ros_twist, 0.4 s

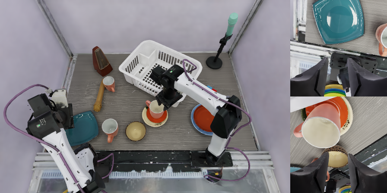R 230 -61 176, 9 -7 -99, -78 -62 -3, 35. L 112 366 255, 52 17 -84, 16 -98 -9, 34. Camera -168 14 966, 50 2 -87, 0 -100 -2

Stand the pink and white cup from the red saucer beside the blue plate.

right_twist: {linear: {x: -0.013, y: -0.020, z: -0.007}, angular: {x: -0.08, y: 0.05, z: 0.02}}
right_gripper: {position: 0.035}
left_twist: {linear: {x: 0.000, y: 0.000, z: 0.000}, angular: {x: 0.00, y: 0.00, z: 0.00}}
left_gripper: {position: 0.035}
